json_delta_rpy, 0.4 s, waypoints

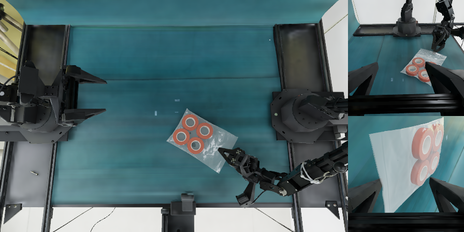R -140 -182 36, 45 68 -57, 30 49 82, 67. L 4 182 257, 2 -99 -11, -100 -2 0, 68. Camera -155 -6 781, 20 0 -98, 0 -100 0

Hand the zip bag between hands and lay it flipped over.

{"right": {"position": {"x": -0.9, "y": 14.6, "z": 2.6}, "rotation": {"roll": 0.3, "pitch": 0.8, "yaw": 0.2}, "grip": 1.00}, "left": {"position": {"x": 0.0, "y": 0.0, "z": 0.1}}}
